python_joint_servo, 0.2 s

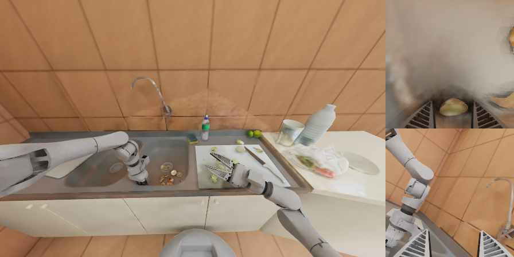R joints -71 -27 0 -94 23 46 58, 405 -60 196, 41 89 21, 77 -47 43, 59. L joints -13 64 87 -89 -111 63 30, 443 341 -93, 2 0 -100, -23 -97 -1, 44. Base. Camera 51 25 611, 84 0 -54, 0 -100 0
right.servo_j([-1.239, -0.468, -0.009, -1.648, 0.400, 0.804, 1.009])
right.gripper.move(0.059)
left.servo_j([-0.230, 1.112, 1.526, -1.553, -1.930, 1.107, 0.530])
left.gripper.move(0.044)
base.move(0.000, 0.000, 0.000)

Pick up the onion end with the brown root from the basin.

right.gripper.move(0.060)
left.servo_j([-0.231, 1.106, 1.530, -1.545, -1.920, 1.101, 0.521])
left.gripper.move(0.043)
